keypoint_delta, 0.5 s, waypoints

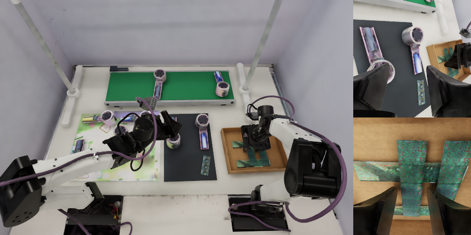R 340 832 347, -1 98 18, 100 0 4, 45. L -7 684 380, 53 37 77, 76 -60 -24, 56. Camera 851, 1 86 52, 100 -2 0

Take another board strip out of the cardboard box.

R500492500545500503455500499 L500500500503497499497503501
